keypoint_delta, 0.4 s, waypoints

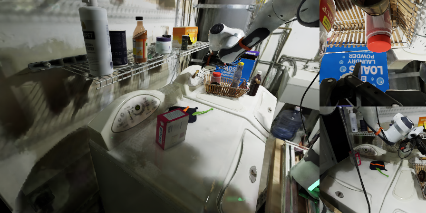R 418 283 1108, 36 71 61, -86 0 50, 84. Camera 499, 3 51 86, 100 -6 0

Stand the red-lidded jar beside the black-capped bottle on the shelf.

R520546552508500481519500498
